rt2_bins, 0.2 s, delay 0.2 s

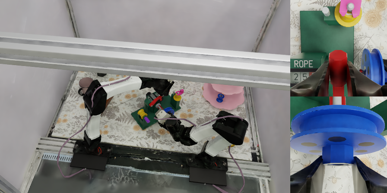R 208 -88 77, 85 40 -35, 53 -63 57, 32. L 301 -58 192, 47 -53 -71, -75 -66 0, 18. Camera -585 -59 1262, 62 8 -78, 13 -99 0

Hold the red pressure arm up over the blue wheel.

0 129 129 128 128 128 128 254 128 128 128 128 128 128 255
